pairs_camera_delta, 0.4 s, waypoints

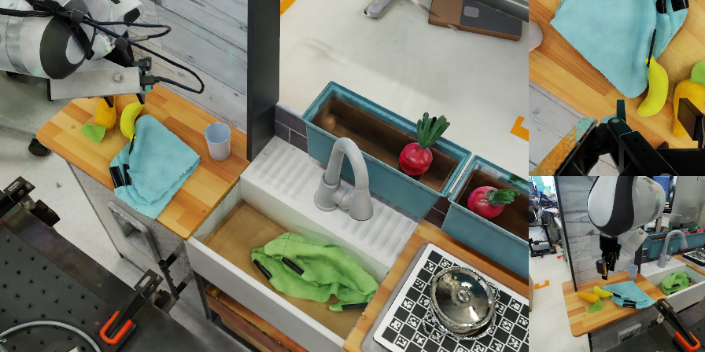R -251 -139 983, 7 43 90, -99 9 3, 51. Camera 876, 0 -53 -85

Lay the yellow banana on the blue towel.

position x=-12 y=-3 z=+11 rotation rx=-4.7 ry=-7.8 rz=-9.2 grip=-1
